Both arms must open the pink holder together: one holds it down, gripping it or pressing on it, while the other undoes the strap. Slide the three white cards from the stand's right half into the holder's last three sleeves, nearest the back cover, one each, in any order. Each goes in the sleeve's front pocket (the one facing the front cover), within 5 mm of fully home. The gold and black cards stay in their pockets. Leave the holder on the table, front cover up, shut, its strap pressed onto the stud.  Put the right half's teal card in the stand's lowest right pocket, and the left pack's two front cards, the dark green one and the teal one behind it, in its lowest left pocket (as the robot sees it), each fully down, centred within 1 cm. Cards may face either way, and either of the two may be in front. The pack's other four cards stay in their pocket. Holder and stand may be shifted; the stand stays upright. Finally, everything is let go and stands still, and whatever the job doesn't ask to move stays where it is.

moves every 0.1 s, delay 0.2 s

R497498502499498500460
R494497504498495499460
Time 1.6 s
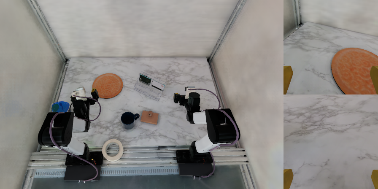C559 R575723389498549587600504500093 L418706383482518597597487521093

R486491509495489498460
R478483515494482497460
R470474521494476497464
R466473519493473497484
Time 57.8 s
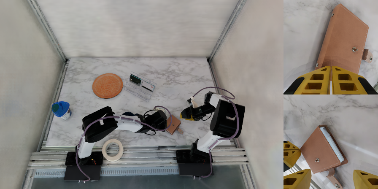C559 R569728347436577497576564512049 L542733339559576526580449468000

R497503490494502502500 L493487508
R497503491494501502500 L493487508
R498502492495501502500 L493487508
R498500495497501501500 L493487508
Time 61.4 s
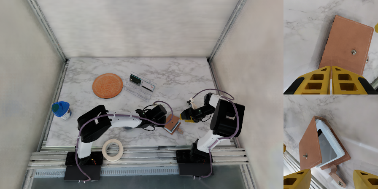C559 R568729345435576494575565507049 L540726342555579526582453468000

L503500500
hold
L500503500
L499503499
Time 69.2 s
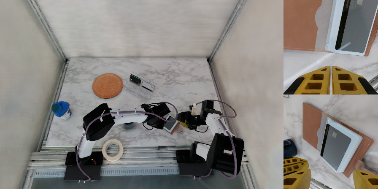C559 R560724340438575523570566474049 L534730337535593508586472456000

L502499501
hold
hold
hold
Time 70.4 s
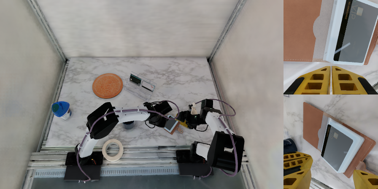C559 R560724341437575521570566474049 L537731340535593508586472457000

R498500506 L505504509
R499500505 L502503506500499501500
R500499504 L499504503
R500499503 L499505502
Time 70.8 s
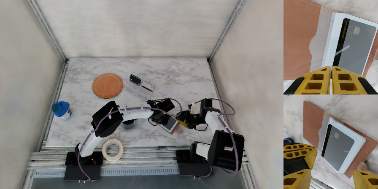C559 R559724341437575520571566475049 L541733345535593509587472459000

L499508501
L499510501
L500511501
L500512501
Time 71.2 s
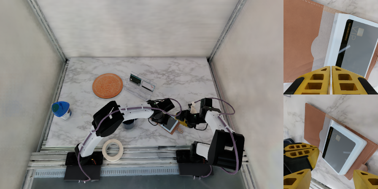C559 R559724342437575520571566476049 L541734345534594508587472459000

L500512501
L500512502
L500514501
L499516500
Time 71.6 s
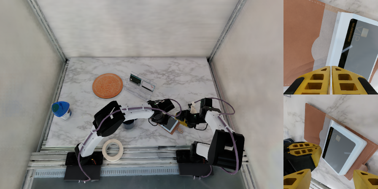C559 R559724342437575520571566476049 L541736345533594508587473459000

L498515499
L498513499
L498512499
L497511499
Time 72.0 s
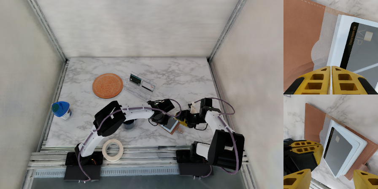C559 R559724342437575520571566476049 L541737345534594509587472459000

L497510499
L497509498
L498507498
L498507498
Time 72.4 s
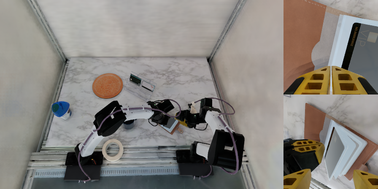C559 R559724342437575520571566476049 L541738346535593509587472459000

L498507498
L498507497
R500505501 L498507497
R499509501 L498507497
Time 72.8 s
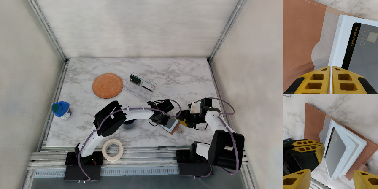C559 R559724342437575520571566476049 L541738346535593509587472459000

R498512502 L498507498
R498514501 L498507497
R498513499 L498507497
R499513495 L498507498
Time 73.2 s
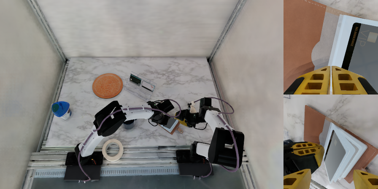C559 R559725344437575521571566477049 L541738346535593509587472459000

R498511495 L498507497
R497510494 L498507497
R495511495 L498507497
R493511496 L498507498
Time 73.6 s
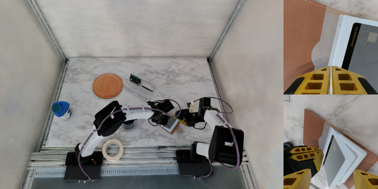C559 R558726345437575522571567478049 L541738346535593509587472459000

R493512497 L498507497
R493511498 L498507497
R495511498 L498507497
R493510499 L498507497
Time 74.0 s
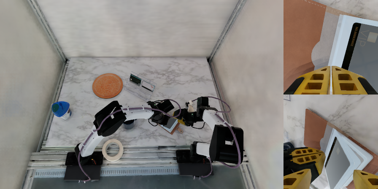C559 R557727346437575521571566476049 L541738346535593509587472459000

R490509501 L498507497
R489508502 L498507497
R490507501502498503500 L498507497
R491505499502498504500 L498507497
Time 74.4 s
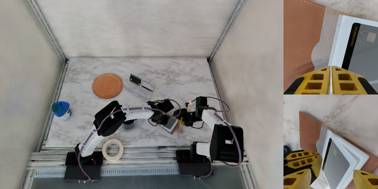C559 R557729347440577520573563474049 L541738346535593509587471460000

R491504497501498504500 L498507497
R491503497502497504500 L498507496
R491503497502497504500 L498507496
R491503497502497504500 L498507496
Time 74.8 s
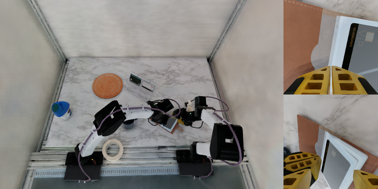C559 R556730347440578520573563473049 L541738346535593509587471460000

R491503497502497504500 L498507497
R491503497502497504500 L498507497
R495503495502496504500 L498507497
R497502493502494504500 L498507496
R499502492502494504500 L498507496
R501501491501493503500 L498507496
R503501490501493503500 L498507496
R503500490501493502500 L498507496
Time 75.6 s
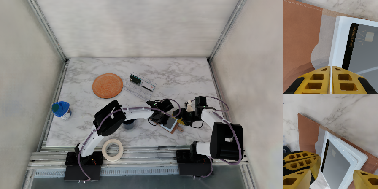C559 R556730347439576520573565477049 L541738346535593509587471460000

R504499491500494501500 L498507497
R504498492500494501500 L498507497
R503499493500496501500 L498507497
R501500492499497501500 L498507496
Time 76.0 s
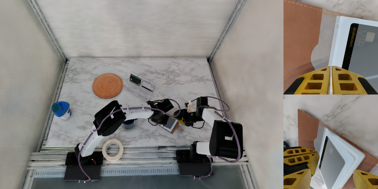C559 R558729346437576518573565481049 L541738346535593509587471460000

R500501492 L498507496
R500501493 L498507496
R500501493 L498507497
R500501494 L498507497
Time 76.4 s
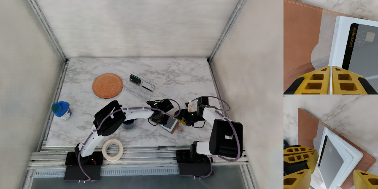C559 R558729346437576517573566482049 L541738346535593509587471460000

R500501496 L498507496
R500501497 L498507496
R500501498 L498507496
L498507497
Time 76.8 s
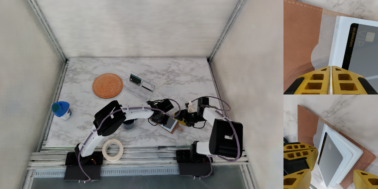C559 R558729345436575516573566482049 L541738346535593509587471460000

L498507497
L498507496
R499502501499504499500 L498507496
R497504502499507497500 L498507496
R497505502499508497500 L498507497
R499505502500508496500 L498507497
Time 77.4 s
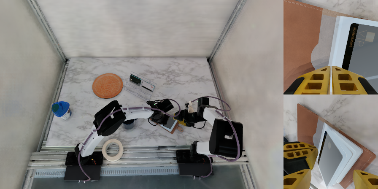C559 R558730344436575516572566480049 L541738346535593509587471460000

R502504504501506496500 L498507496
R504504505502505495500 L498507496
R503504504502503495500 L498507496
R503504503502502496500 L498507497
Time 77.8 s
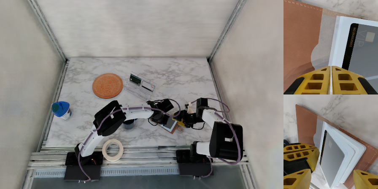C559 R557730344436575517571566476049 L541738346535593509587471460000

R503502503502502497500 L498507497
R503502502501502498500 L498507496
R502501501 L498507496
L498507496
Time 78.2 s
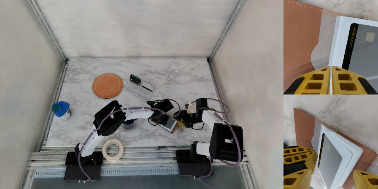C559 R557731344439577519573564475049 L541738346535593509587471460000

L498507497
L498507496
L498507496
R497500501 L498507496
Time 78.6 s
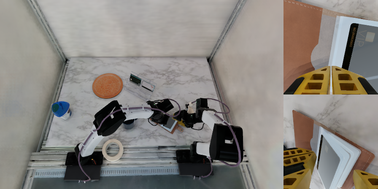C559 R558731345440577520573563475049 L541738346535593509587471460000

R495500502 L498507497
R494500503 L498507497
R494500504 L498507497
R495500505 L498507496
R495500506 L498507496
R495499506 L498507496
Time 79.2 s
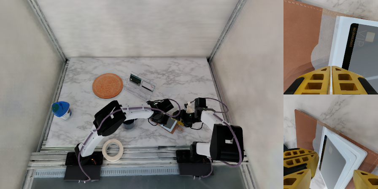C559 R555731345439577520573564475049 L541738346535593509587471460000

R494499507 L498507497
R496499506 L498507497
R498499506 L498507497
R500499505 L498507496
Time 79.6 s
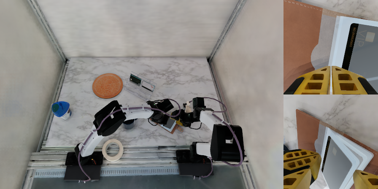C559 R554731346440577519573563475049 L541738346535593509587471460000

R500499505 L498507496
R500499505 L498507496
R500499505 L498507496
R500499504 L498507496
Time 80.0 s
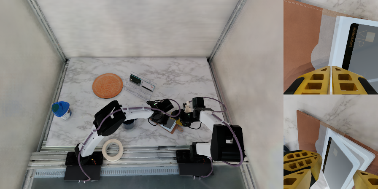C559 R554731346440577520573563474049 L541738346535593509587471460000

R499497504 L498507496
R500497504 L498507497
R500497504 L498507497
R500498503 L498507497
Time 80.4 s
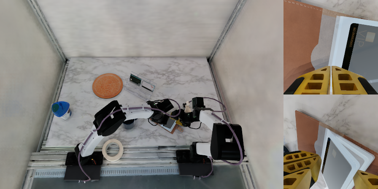C559 R554731346440577519573563474049 L541738346535593509587471460000

L498507496
L498507496
L498507496
R495498501500497501500 L497500495
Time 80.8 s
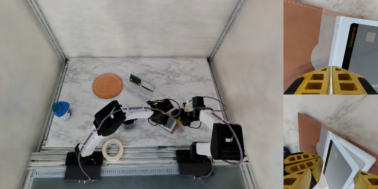C559 R554731347440577520573563474049 L541738346535593509587471460000

R491497501501494502500 L496493494
R489496501501493503500 L489483490500499501500
R489496500501493503500 L484476487500498501500
R490496499502494504500 L481472485500497501500
R492496498502495504500 L481468486500496501500
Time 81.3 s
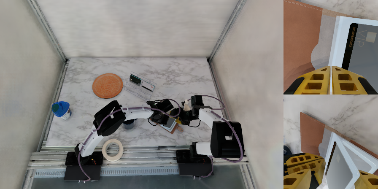C559 R552730348439577518574563476049 L540738346535593509587471460000

R494497497501496503500 L484465488501496500500
R495497497501497503500 L486465490502496499500
R495497498501497503500 L487467492502496499500
R496497498501497503500 L489470493502496499500
